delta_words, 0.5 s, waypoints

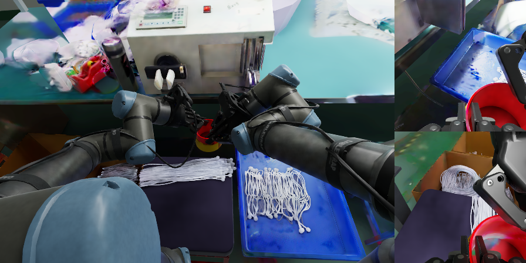R -14 608 433, -73 67 -14, -19 0 98, 11. L -31 604 510, 68 66 32, 44 -1 -90, 10. Camera 700, -7 79 61, 100 9 0

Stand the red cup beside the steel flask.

R near 1 tipaway 0 open 28 L tipaway 0 close 10
